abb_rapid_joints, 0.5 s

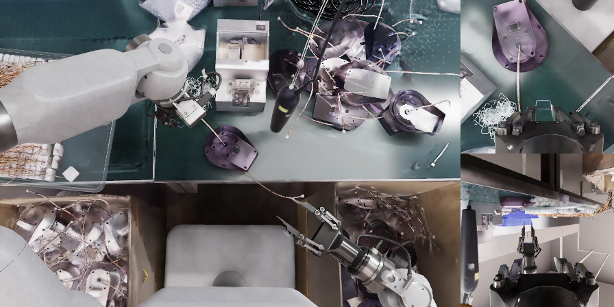R joints -129 50 50 128 -142 -28 43, 235 -126 122, 58 82 0, -82 58 0, 49. L joints 115 64 -72 -100 -33 5 57, 450 123 76, 0 0 -100, -71 71 0, 24. Camera 177 0 951, 22 0 -98, 1 -100 0
T_ROB_R: MoveAbsJ [-128.9,50.1,50.5,128.1,-142.3,-27.7,42.6], vmax, fine, tool0;
T_ROB_R: g_MoveTo 49.5;
T_ROB_L: MoveAbsJ [115.4,63.7,-72.5,-100.3,-33.4,5.4,57.3], vmax, fine, tool0;
T_ROB_L: g_MoveTo 24.4;

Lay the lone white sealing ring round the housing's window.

T_ROB_R: g_MoveTo 49.9;
T_ROB_L: MoveAbsJ [117.2,70.1,-78.6,-102.8,-42.6,20.3,55.0], vmax, fine, tool0;
T_ROB_L: g_MoveTo 17.2;
